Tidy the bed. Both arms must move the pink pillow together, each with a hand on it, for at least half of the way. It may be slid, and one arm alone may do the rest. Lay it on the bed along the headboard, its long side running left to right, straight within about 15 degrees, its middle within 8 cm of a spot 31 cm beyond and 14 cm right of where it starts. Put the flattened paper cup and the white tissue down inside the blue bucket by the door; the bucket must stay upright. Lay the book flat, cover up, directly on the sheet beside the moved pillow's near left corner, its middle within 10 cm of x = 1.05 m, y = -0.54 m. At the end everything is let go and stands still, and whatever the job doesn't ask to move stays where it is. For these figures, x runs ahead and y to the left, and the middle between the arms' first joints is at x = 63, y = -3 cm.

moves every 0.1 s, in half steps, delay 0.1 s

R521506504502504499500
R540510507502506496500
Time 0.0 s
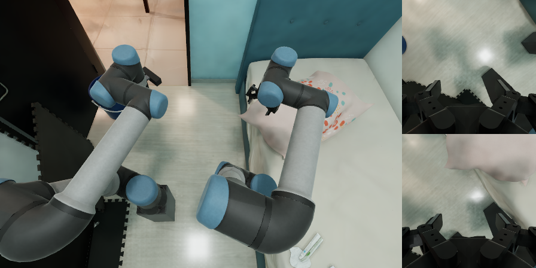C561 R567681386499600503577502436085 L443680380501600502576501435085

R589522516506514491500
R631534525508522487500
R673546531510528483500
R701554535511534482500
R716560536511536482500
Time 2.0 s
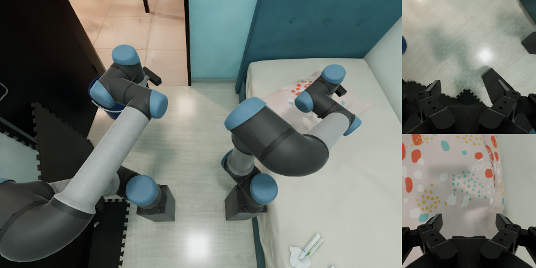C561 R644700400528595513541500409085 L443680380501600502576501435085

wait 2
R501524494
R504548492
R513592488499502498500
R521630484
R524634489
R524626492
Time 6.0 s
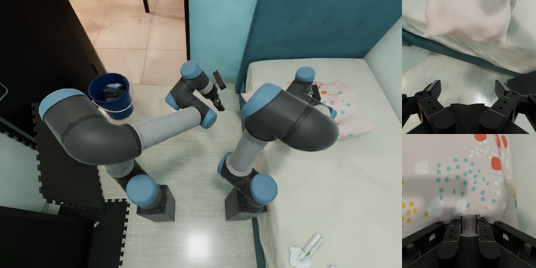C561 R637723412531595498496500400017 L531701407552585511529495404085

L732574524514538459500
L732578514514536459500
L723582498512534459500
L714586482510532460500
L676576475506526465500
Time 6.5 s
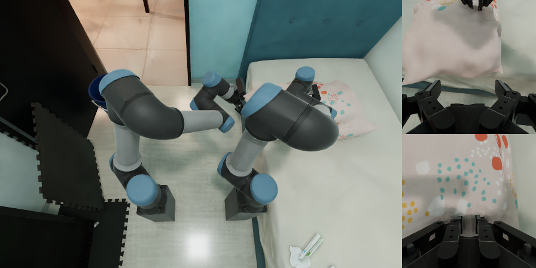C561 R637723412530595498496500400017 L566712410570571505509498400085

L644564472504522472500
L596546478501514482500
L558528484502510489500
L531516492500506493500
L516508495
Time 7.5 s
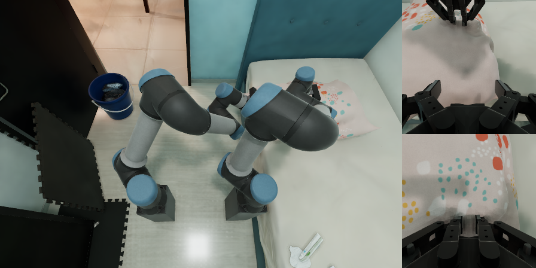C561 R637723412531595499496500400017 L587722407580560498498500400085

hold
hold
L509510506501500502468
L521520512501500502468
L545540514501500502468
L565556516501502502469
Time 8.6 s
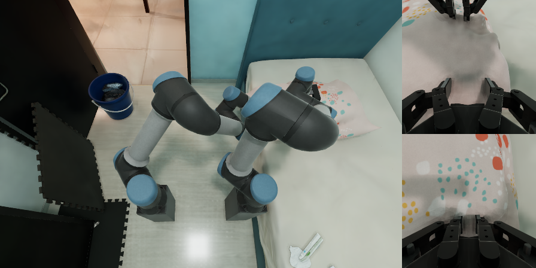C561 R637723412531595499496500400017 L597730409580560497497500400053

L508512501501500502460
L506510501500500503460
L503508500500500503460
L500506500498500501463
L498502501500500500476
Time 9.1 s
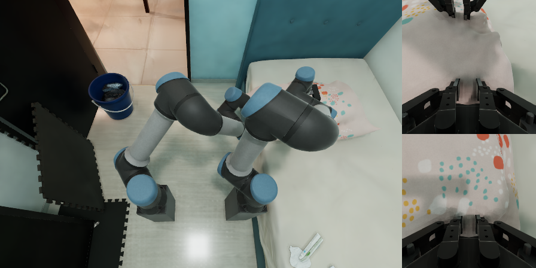C561 R637723412531595499496500400017 L599731409580560497496500400021

L498500501500500500483
L498500501500500500483
L498498501500500500483
R505500514 L502498516
R509500528 L507498530
R520500560500504500490 L518500564
R529502588 L527500592500502500490
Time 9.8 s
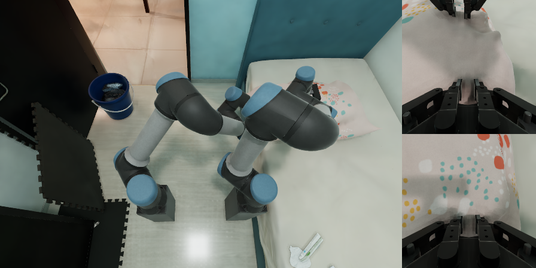C561 R637723413531595499496500400017 L599731410579561497496500400017

R538502621500506500490 L536500625500504500490
R545502644 L543500650500506500490
R550502657500506500490 L547500667500506500490
R552502666500506500490 L551500674500506500490
R553504670500506500490 L551498679500506500490
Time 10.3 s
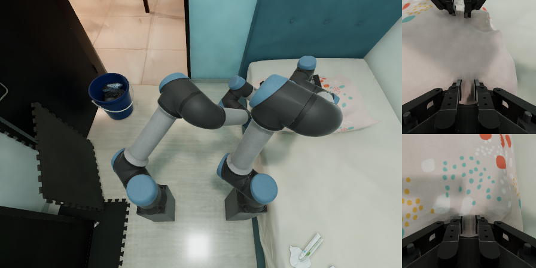C561 R643723430531595498493500400017 L605732429579561495494499400017

R554504672500506500490 L551498679500506500490
R554504672500506500490 L551498679500506500490
R553504670500506500490 L550500677500506500490
R547504657500506500490 L544500662502506499534
R543504640 L539500646502506499534
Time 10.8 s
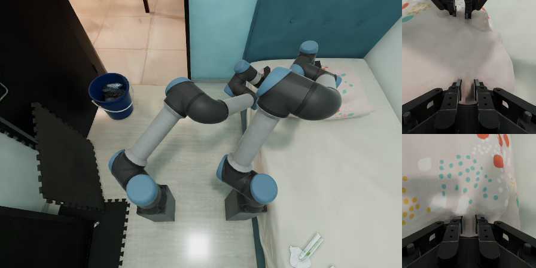C561 R652723456530595497490500400017 L614731455579561492491499400017

R533504615 L530500617502504499534
R527506592499504498490 L523500595500504500534
R521504574 L519502576500502500523
R520504563 L515502564500502500510
R521504562 L499490548
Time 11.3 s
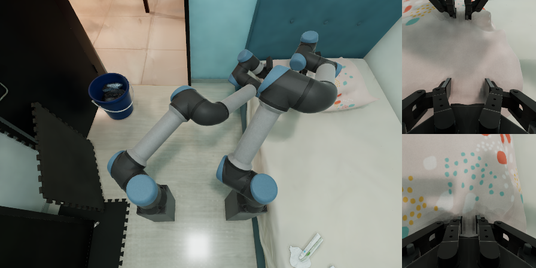C561 R656723472530595496488500401018 L619731473579560491489500401051

R521504564500504500490 L485478536
R527504580 L466456531
R532504593 L452438529
R500500500500500500490 L500500500
R500500500 L500500500
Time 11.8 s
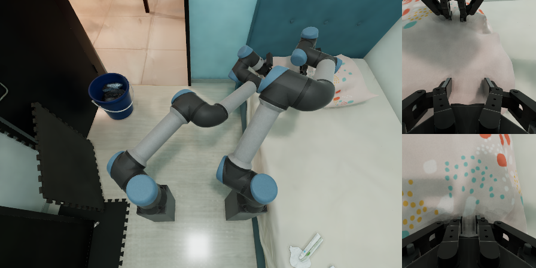C561 R659723480530595495487499401018 L618728477579560490488500401051

R492502483 L509508496
R494502485 L509508496
R496502491 L506506498
R498500494 L503502498
hold
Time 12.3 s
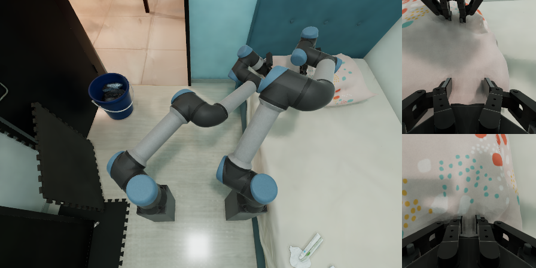C561 R659723479530595495487499401018 L619729477579560490488500401051

hold
hold
hold
hold
hold
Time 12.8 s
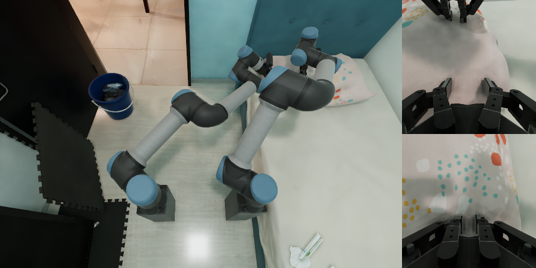C561 R658723479530595495487499401018 L619729477579560491488500401051

hold
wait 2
L487484500
L475470496
R506500515500502500490 L456452491
R512500529500504500490 L440436487
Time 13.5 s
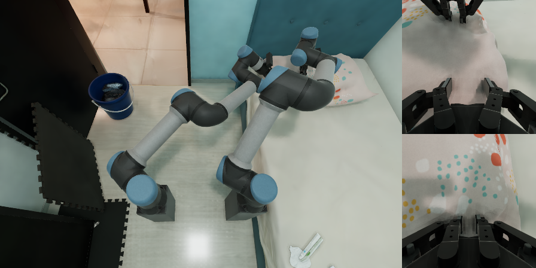C561 R659723479530595495487499401018 L618728477579561490488500401051

R518500551500508500490 L431424484
R523504568500510500490 L425418483
R524506572500510500490 L428422484
R521506572500510500490 L432426486
R515508554500506500533 L450446490
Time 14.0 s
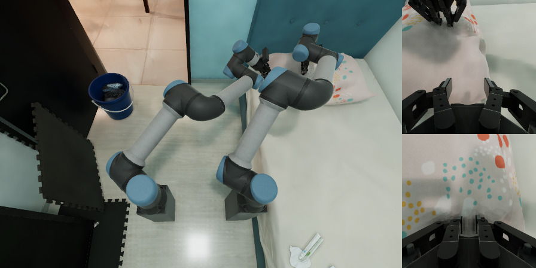C561 R662722486530595495483500401018 L609718474579561490488500401051

R509510536498504501533 L466464495
R503512520498502501533 L479478498
R498512511498500501533 L488488501
R498514507498500501524 L494492502
R495514504498500501509 L497494502
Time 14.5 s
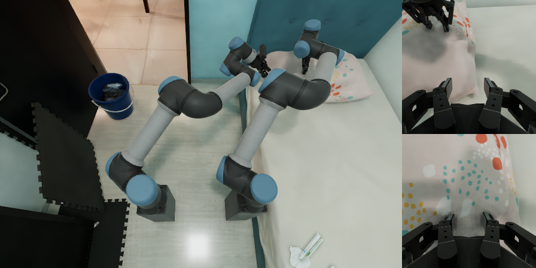C561 R664721491530595494481500402046 L604713473579561490488500401051

R495514504 L497496502
R496512501
R497508500
R497504500
hold
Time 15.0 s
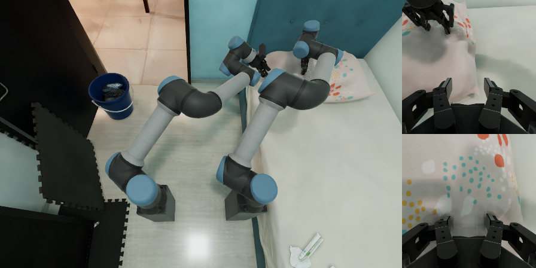C561 R663723492530595494481499402051 L603712473579560491488500401051

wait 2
R496478501 L488484501
R491456502 L474466502
R489416468500496500500 L438438477501500504500
R489380436501492502500 L404414452500500507500
R500376380501486504500 L377416405501498514500
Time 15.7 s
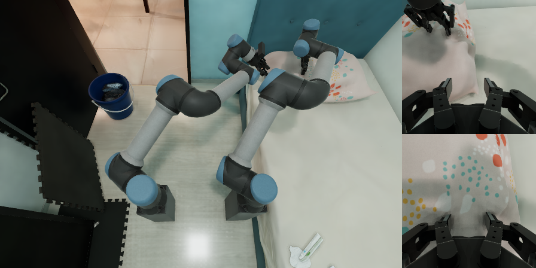C561 R662720491530595493482499402051 L600708473579561491488500401051

R513384333500482507500 L358424367502498519500
R527406295500478510500 L351444331501498524500
R536424274500476510500 L349460308503498528500
R542442262500474510494 L353476293503498530500
R542454256500472510494 L356488283503498530500
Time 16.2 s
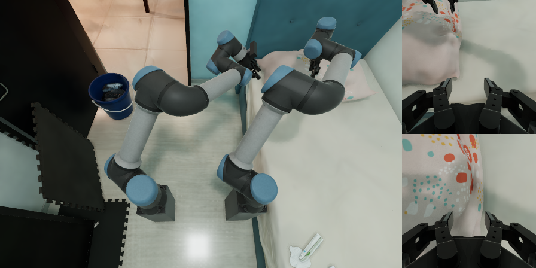C561 R664705467526596495491497400051 L580697453573568492489500401051

R546464254500472510493 L359496278503498530500
R546472251500472510490 L362504276503498530500
R547478252498472511500 L367508275502496533500
R549482251498472511500 L370512273502496533500
R549486251498472511500 L374516272502496533500
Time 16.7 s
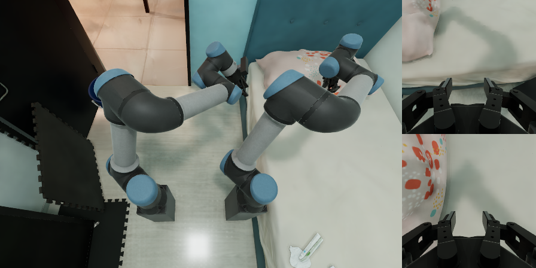C561 R671701430520598498506496400043 L559696421561579494491499400051

R550488253500472510500 L376518271502496533500
R550492253500472510500 L382520269501494532500
R550494253500472510500 L385520266501492532500
R550496253500472510500 L394520265500490533500
R550496253500472510500 L400520263500488533500
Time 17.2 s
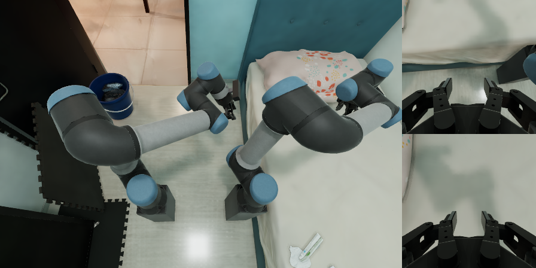C561 R679700393514599499520496402041 L541697386547588496493499400051

R550498253498472511495 L410520260500484533500
R550500253498472511495 L416520258498480531500
R550502253498472511493 L430520255498476531500
R550502253498472511490 L441518254497474530500
R550504253500474510500 L457518252497470530500
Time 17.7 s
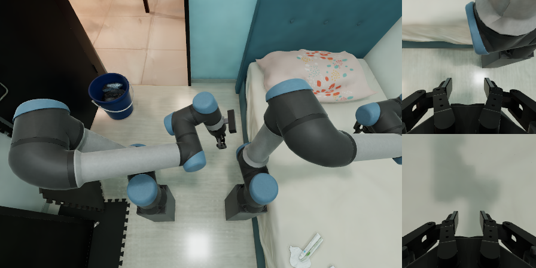C561 R687701356508600500535497406036 L528700349532595498503497400051

R550504253500474510500 L472516252496466528500
R548504257500474510500 L494514252498460527500
R547504262499474508500 L512514252496454525500
R539504298499478508500 L538514254495450524500
R533502333498482507500 L561514257496446521500
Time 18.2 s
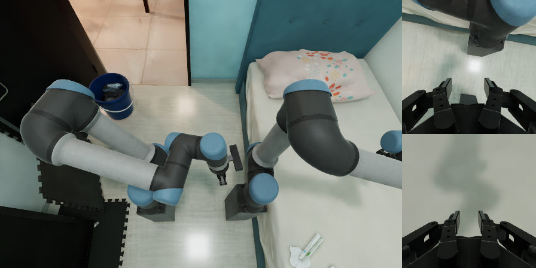C561 R695702320502600500547499412031 L526702311518598500522496402051

R522500386498488504500 L591520267496448521500
R515498429500492503500 L614526275496448518500
R510496460 L643538293498454517500
R506496478 L665546309496458515500
R503496488 L686556331497464512500
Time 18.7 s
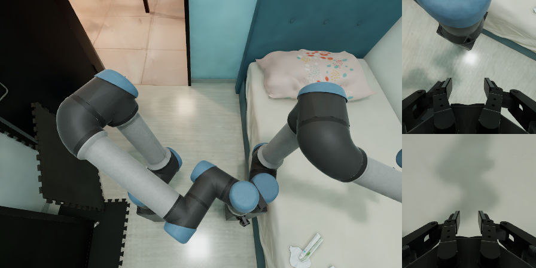C561 R698703304500600500553500415031 L540705278507600501547497412051

R502496493 L700564350497470510500
R502496496 L714572372499476508500
R502496499 L722578389498480507500
L731584408499484506500
L734586422498488504500
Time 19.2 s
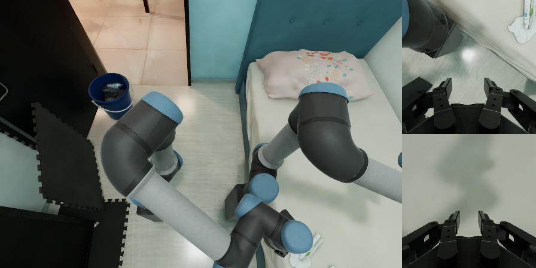C561 R698702302500600500553500415031 L570714256502600500560499420051

L739590436500490503500
L742590449500494503500
L736590458
L730588468
L692576476
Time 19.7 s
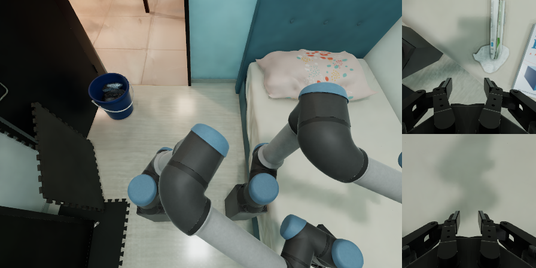C561 R698702302500600500553500415031 L605726246500600500564500423051

L657564483
L604546489
L565532494
L535520496
L519514498
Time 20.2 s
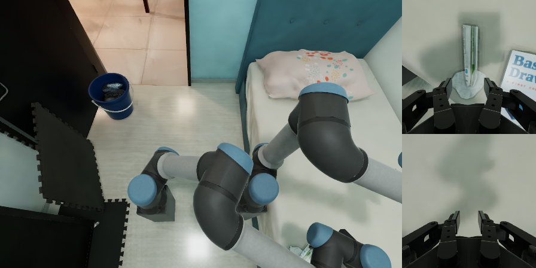C561 R698702302500600500553500415031 L627734244500600500564500423051

L509510498
L504508499
L503508500
L500504500
hold
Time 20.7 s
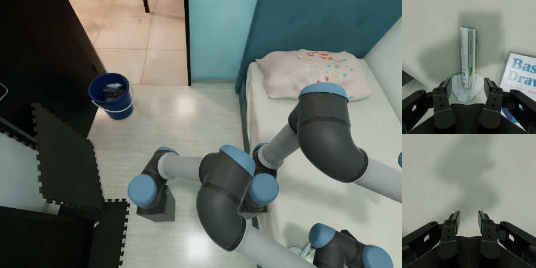C561 R698702302500600500553500415031 L628735243500600500564500423051

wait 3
L505516504
L509532508
L518562514
L523586520
L523598520
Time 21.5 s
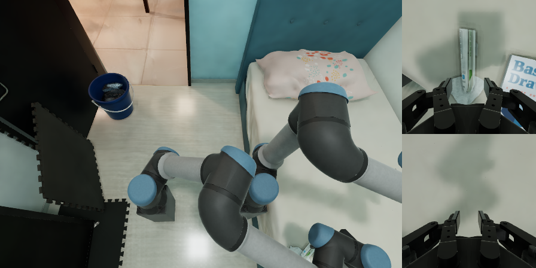C561 R698702302500600500553500415031 L629738244500600500564500423051

L519604518
L514594515
L507582510
L503558508
L501538504
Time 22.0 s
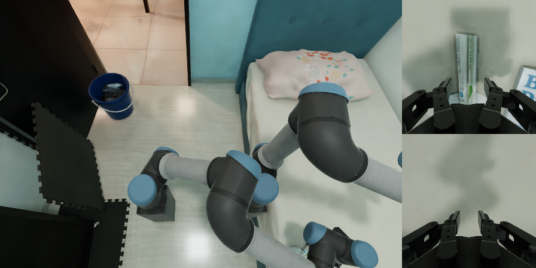C561 R698702302500600500553500415031 L632752246500600500564500423051

L500524503
L498514501
L497510502500500500460
L497510502500500500460
L497508502500500500460
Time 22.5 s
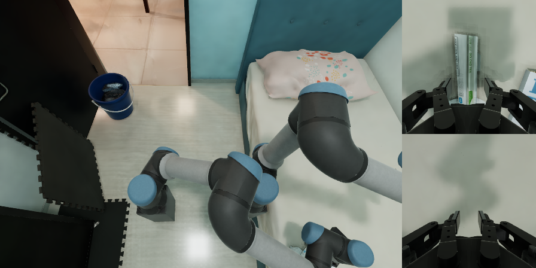C561 R698702302500600500553500415031 L633755246500600500564500423050

L498506501500500500460
L498504501500500500464
L498502501500500500470
L498502501500500500470
L498502501500500500470
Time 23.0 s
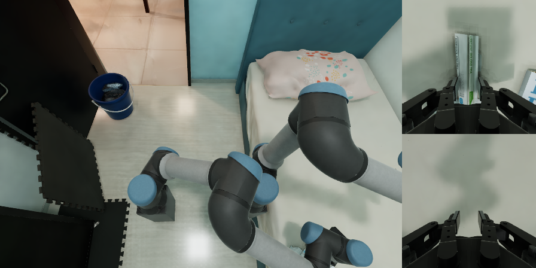C561 R698702302500600500553500415031 L633755247500600500564499423030

hold
hold
L496498501501500502472
L496498501501500502472
L496498501501500502472
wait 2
L497476500
L496454501
L467424500500496500490
L442394499500494500490
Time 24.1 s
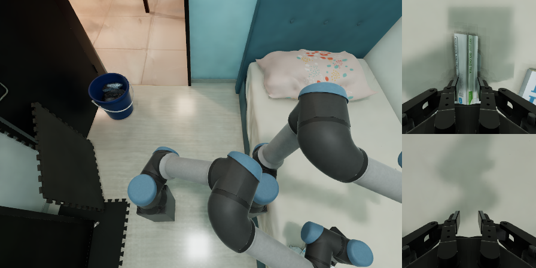C561 R698702302500600500553500415031 L632754247500600500564500423028

L396390498499490498490
L359396498499486498490
L325412496499482498490
L302428496499480498490
L282442496499478498490
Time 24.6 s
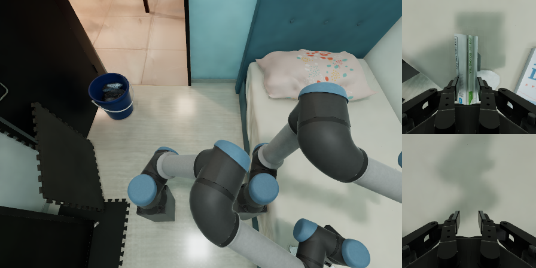C561 R698702302500600500553500415031 L616741247500600500568500427028

L270454497500478500490
L260464500500478500490
L252470503500476500490
L250476517499474498490
L250480530499472498490
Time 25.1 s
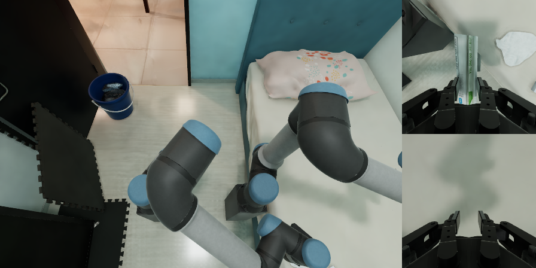C561 R698702302500600500553500415031 L582734247499600500576501435028

L255482556499470498490
L260484577499468498490
L276488608499466498490
L289490632499464498490
L315494663500462500490
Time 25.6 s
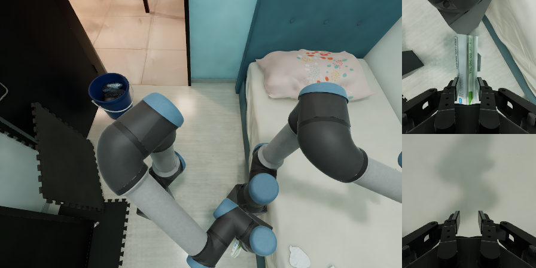C561 R698702302500600500553500415031 L545732256500600500586500448028

L337498687500460500490
L366502708500460500490
L389504723500460500490
L405506733500462500490
L414508739502462499490
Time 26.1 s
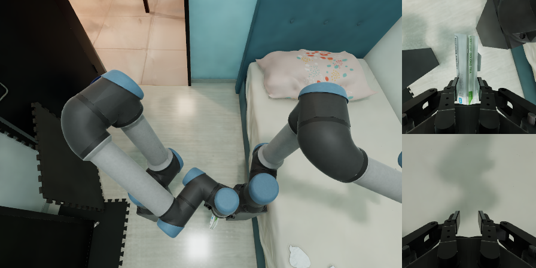C561 R698702302500600500553500415031 L522731285500600500594500467028

L413510737504464499490
L407512737507464500490
L396516732510464500490
L387518729511464502490
L375522723514466502490
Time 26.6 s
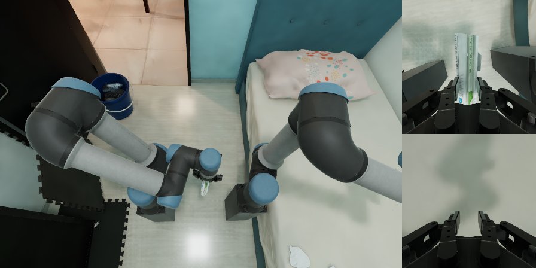C561 R698702302500600500553500415031 L510733321500600502599501485028

L366524718517466502490
L354528712520468503490
L346530705522468503490
L336532698526468505490
L328534691529468506490
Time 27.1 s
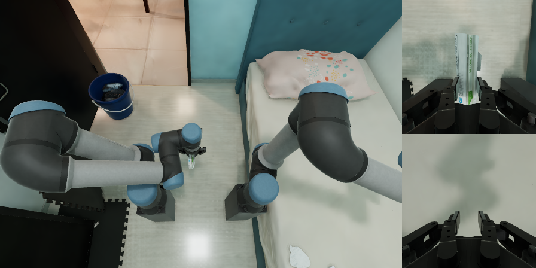C561 R698702302500600500553500415031 L490737354498599511600502503028

L321538684530470507490
L314538679532470506490
L309540673530470507490
L305540671530472507490
L303542667530472507490
